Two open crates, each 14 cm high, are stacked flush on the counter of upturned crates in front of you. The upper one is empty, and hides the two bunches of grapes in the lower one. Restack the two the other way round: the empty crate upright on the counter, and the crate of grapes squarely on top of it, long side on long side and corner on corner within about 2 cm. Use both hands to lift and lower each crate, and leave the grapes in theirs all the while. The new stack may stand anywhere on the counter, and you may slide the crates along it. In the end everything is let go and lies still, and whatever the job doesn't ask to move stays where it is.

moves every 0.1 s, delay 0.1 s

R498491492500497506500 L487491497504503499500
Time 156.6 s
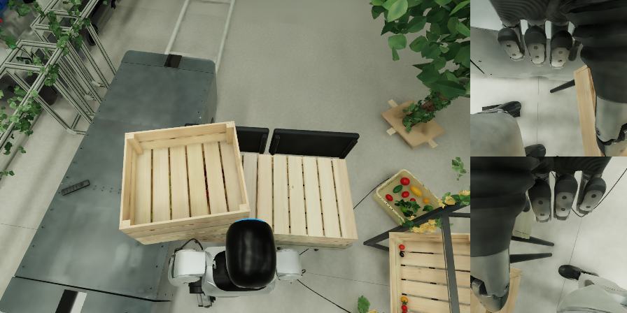C562 R550834301431564532428436473082e553751272 L455824299566563541426565518085e458742271

R496481483499494512500 L474482494507507497500
R494470486500492515500 L468475494509510497500
R492466495500492514500 L469474496508510498500
R492464498499492512500 L469473497507510500500
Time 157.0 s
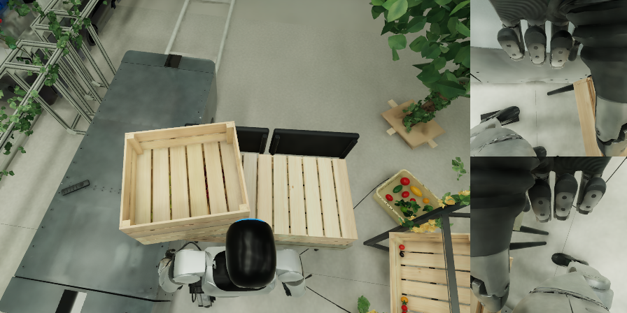C562 R549827293420555524440427469082e559747262 L445817295571559538430565529085e452739266

R493463496497492511500 L466473495505509502500
R492462497497492510500 L464473495504510504500
R491462497496492509500 L465473496503510504500
R490463499496491508500 L464473497502510506500
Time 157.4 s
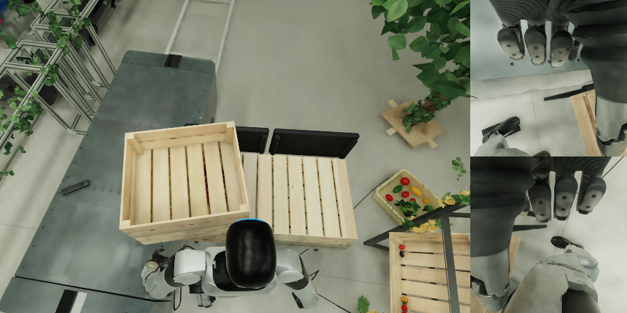C562 R547814291413547512452419467082e566742255 L433808293573561531432561541085e445734262

R489463499496490508500 L463474495501509508500
R489462500496489507500 L462473497500509510500
R488462500496489507500 L463472501500510510500
R487462501497488507500 L463472505499511512500
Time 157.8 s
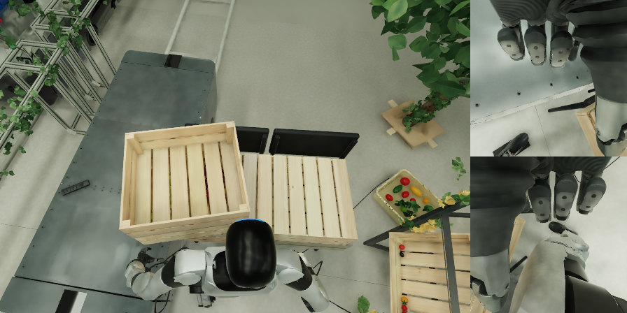C562 R544802290409540498463414466082e572737254 L420800291570568522432555548085e440728262

R487462502497487507500 L462472508500512513500
R486462504498486506500 L464472511500512514500
R487462506499485505500 L465472512500513515500
R487463510501485505500 L466471515499513517500
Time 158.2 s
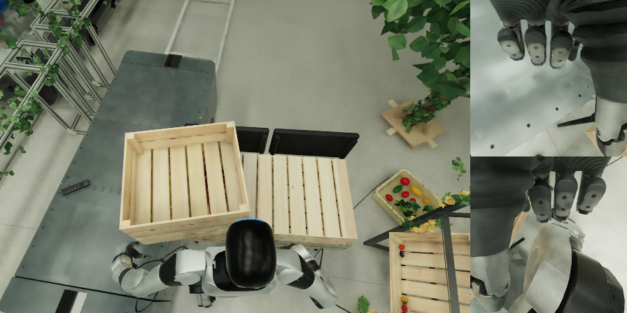C562 R540790291408534481474411463082e577733258 L408791294561579511432544559085e435722264

R487463511502485504500 L467472518500514518500
R489465515503485503500 L469471521501514518500
R491466517504485502500 L470471522501515518500
R493469520505486501500 L470470521501514519500
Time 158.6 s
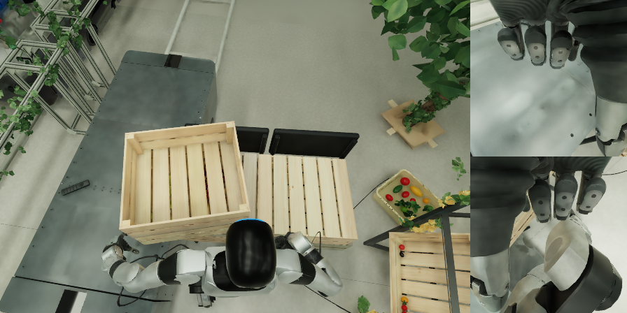C562 R536778298412533465485412455082e581732267 L398782301544590501437531571085e431717267

R494471521506487500500 L472470523501514519500
R496473523507488499500 L473469523501514520500
R497474525507490498500 L476469525502515520500
R498475527508492497500 L477468525502515520500
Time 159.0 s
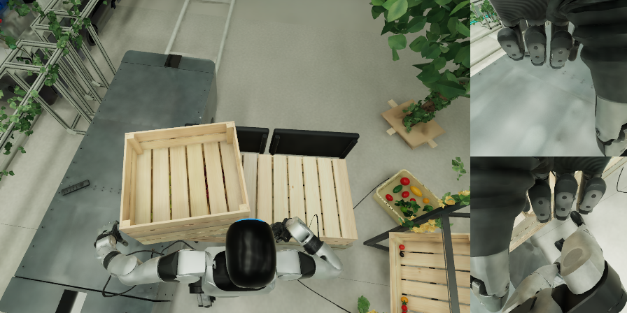C562 R534768307418537456492417445082e582729279 L390773308523597495445517582085e430713272

R499475528508493496500 L478466526502515519500
R501476529508494495500 L480466525502515519500
R501477531509495495500 L480466522502515519500
R502478531509496494500 L482466521502515519500
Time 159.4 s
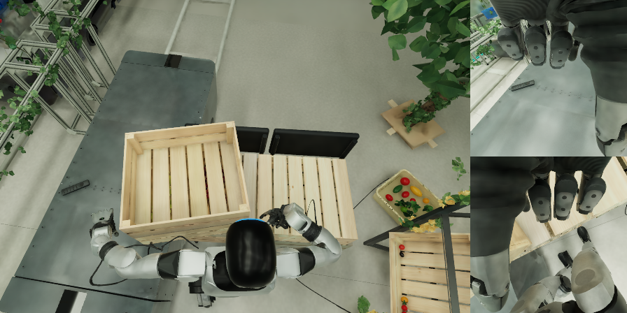C562 R533760317425546453494423436082e582725291 L384763318501600495461505592085e429708276

R502477533509497494500e497475527 L483464521502515519500
R504476535510498492500e496473526 L485464519501515519500
R502476533509499493500 L487463520501515519500
R501476533509500492500 L489463520502516519500
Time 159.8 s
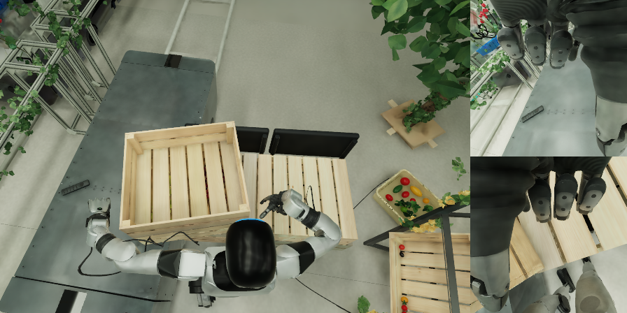C562 R533752329431557454491432428082e580716301 L380753325479598498479498598085e428704280

R502474536510500491500 L491462521502516518500
R503472537510501490500 L494462521502517517500
R503472537510502490500 L495462519502517517500
R502470537511502489500 L497462515502517516500
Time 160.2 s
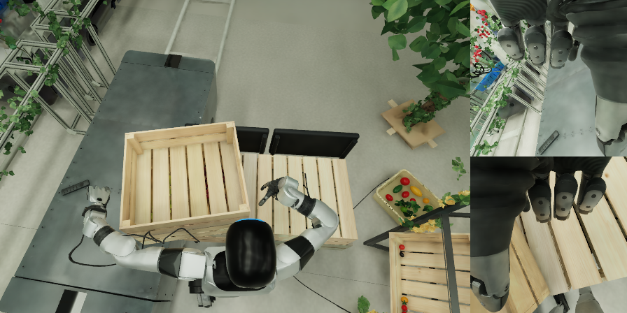C562 R533743340440569459485440421082e575707309 L379742333461592506502494600085e428700283

R503469537511503488500 L499462515502518515500
R501467536511504486500 L504461515502519514500
R500466536511504486500 L505463512502519513500
R497464535511505484500 L510464509501521511500
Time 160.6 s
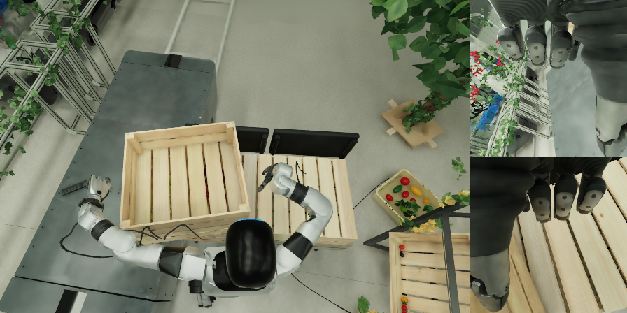C562 R532733351452582468475452416082e567696315 L380730338449584518526495596085e429695285

R494463534510505484500 L515463512502522509500
R488463531510505482500 L516465505499521508500
R485463530511506481500 L520468503499521506500
R480463526512506480500 L526470501497521504500
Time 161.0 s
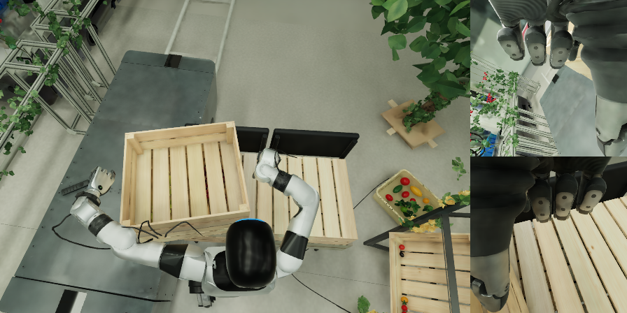C562 R526723361472593476464467413082e550687318 L387719342450580533553498585085e430690286

R475464522513505480500 L530471501496521504500
R474463517515505482500 L537471503495522504500
R472463512517504483500 L538472501493522504500
R486470509513504490500 L526481500496514503500
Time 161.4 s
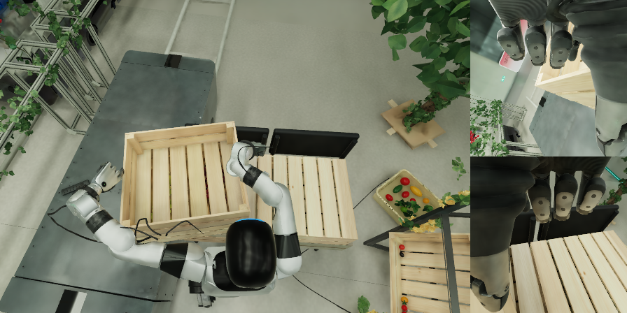C562 R516716365493599486458485410082e532684317 L397711343455580540571504571085e431685285

R499478507509504496500 L510491499498505502500
R508484506506504500500 L501495498
R503488503505502500500 L503491503503501499500
R502488502504501500500 L502491503504501499500
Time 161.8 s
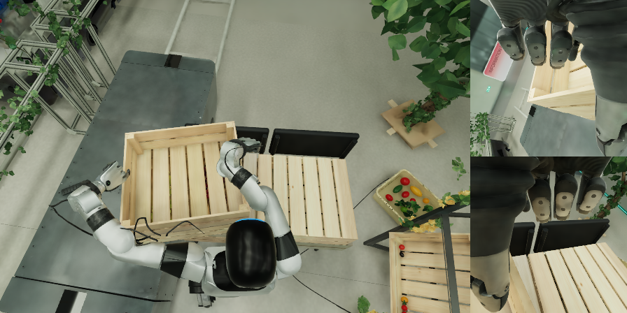C562 R513712367498600492456493411082e523685315 L401709342457581539576510564085e431683284

R502488502504501500500 L501492502503501500500
R502491502503501500500 L499495501
R502495502 L500495501
R501497501 L499497501
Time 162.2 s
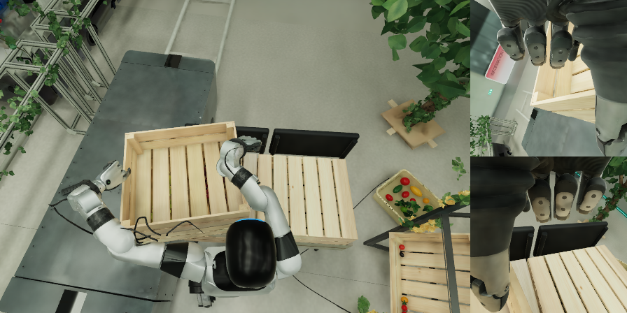C562 R513710367498600496455495411082e523685315 L401708343457580541577509564085e431683285

hold
hold
hold
hold
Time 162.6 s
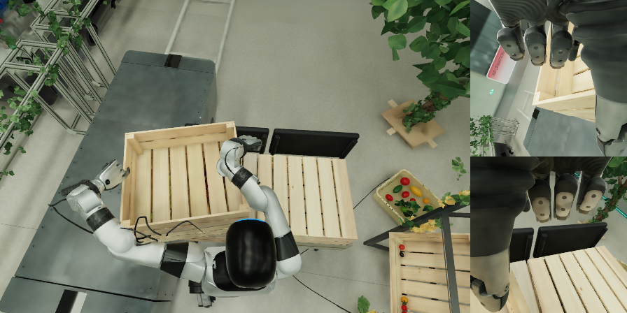C562 R513709367499600496455496411082e523685315 L401707343457580541577508564085e431683285

R497503500 L505504503
R495506499 L508507506498502500500
R493509499 L514507510498504499500
R495509500500500501500 L511505509499503500500
R496511500 L506511503498502501500
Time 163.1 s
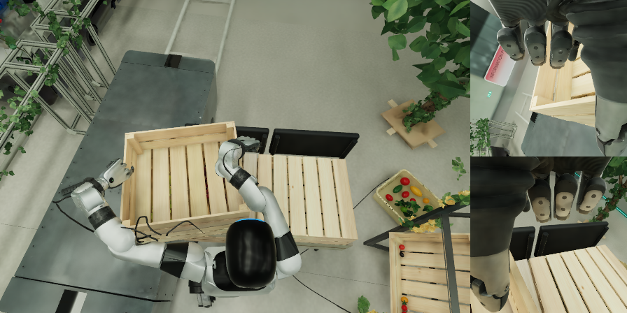C562 R511711367499600496455496411082e522686315 L404710345458581540578510562085e431683285

R499513500 L505513503
R498516500 L504513503499502500500
R499515500 L503510503
R498514500 L502510503
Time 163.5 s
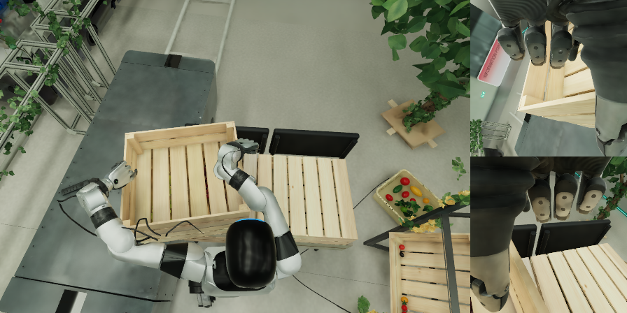C562 R511715367498600497455496411082e522687315 L405714345458582539579511560085e431685285

R498514499 L502513501
R499513499 L502512502
R499512499 L502510502
R499511500 L501506502
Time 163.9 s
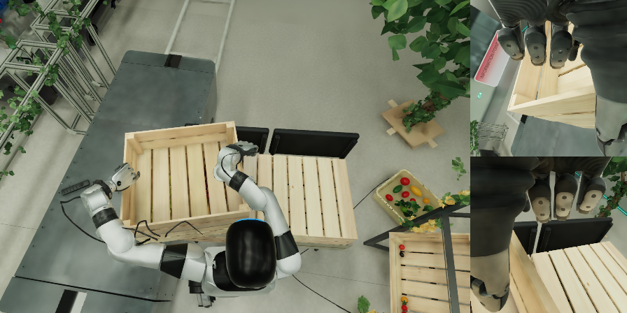C562 R511719367498600497455496411082e523689316 L405720346459582539579512560085e430686284

R499509500 L502506501
R499508499 L502505502
R498508499 L501505501
R499508499 L500504501
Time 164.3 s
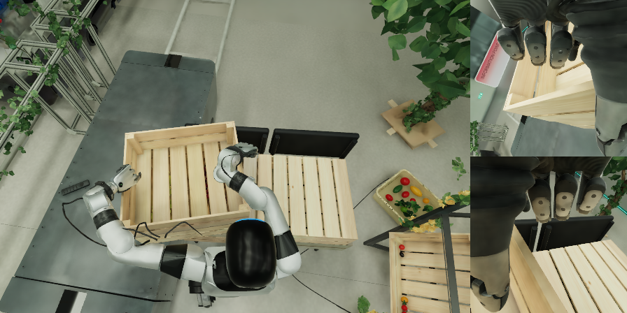C562 R511721367498600497455496411082e523690317 L406722346459582539579511560085e430687284

R499508500 L501505501
R499507499 L500504501
R499506500 L500505500
R499506499 L500505500
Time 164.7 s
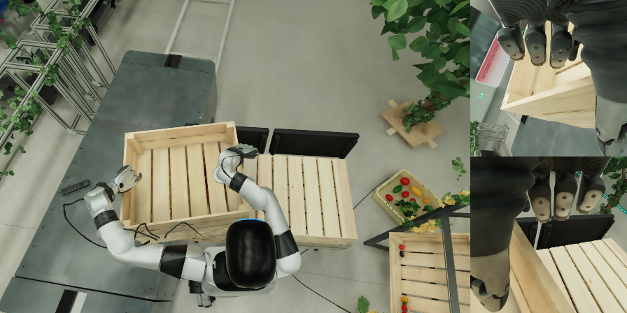C562 R511723367498600496455496411082e524691317 L406724346459582539580511560085e430687283

R499506500 L500505500
R499506499 L501504501
R499505500 L501503501
R498505499 L501503500
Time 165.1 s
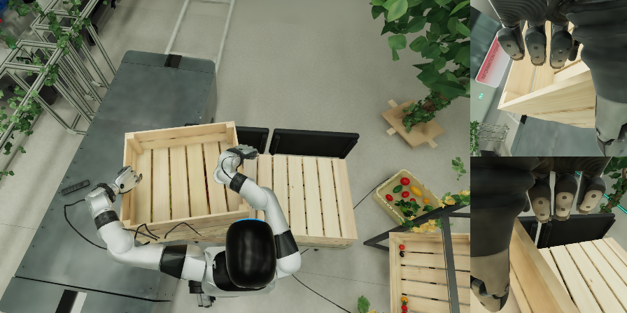C562 R511724367498600496455496411082e524691317 L406725346459582540580511560085e430688283

R499504500 L500503500
R499504499 L500503500
R498504499 L500502500
R498505499500498501460 L499502500500500500460
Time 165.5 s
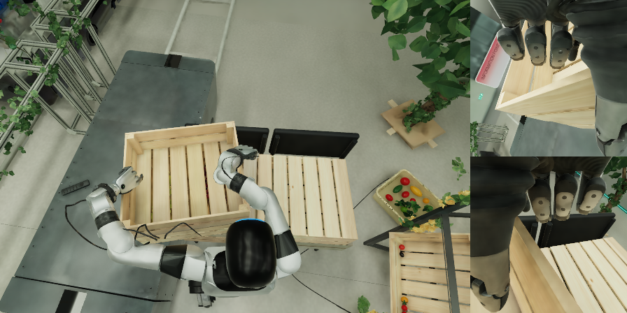C562 R511725367498600496455496411082e524692317 L406727346459582540580511559085e430688283

R498505499500499501460 L500502500500500500460
R496505498499499500460 L499502500500500500460
R496504499499500500477 L499502499500500500474
R499504501500500500491 L500502500500500500489
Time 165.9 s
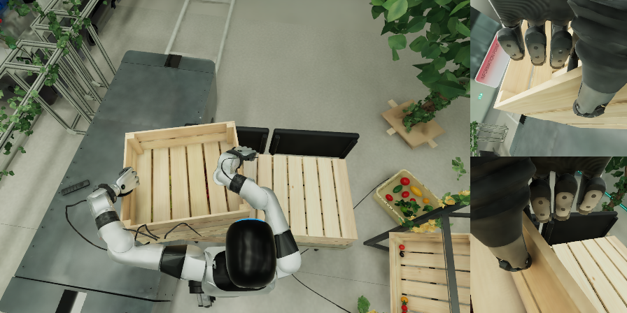C562 R510726366496600496454495411026e524692318 L406727346459582540580511559025e430689283

R497504501500497498500 L500502500
R497504501500497498500 L500502499
R497504501500497498479 L500502499500500500482
R497504500500497498479 L500502499500500500482
